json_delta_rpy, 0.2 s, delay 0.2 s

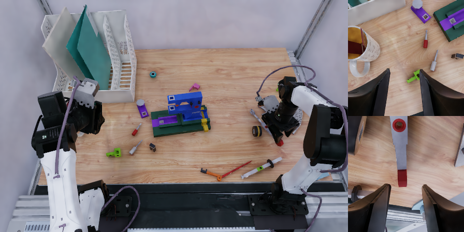R 246 -363 50, -1 -4 -100, 48 -88 3, 43. L 229 302 238, 78 -26 -57, -34 -94 -4, 37. Camera -200 51 920, 53 0 -85, -1 -100 -1

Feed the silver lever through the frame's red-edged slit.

{"right": {"position": {"x": -2.1, "y": 0.0, "z": -3.8}, "rotation": {"roll": -0.1, "pitch": 0.9, "yaw": 0.0}}, "left": {"grip": 0.43}}
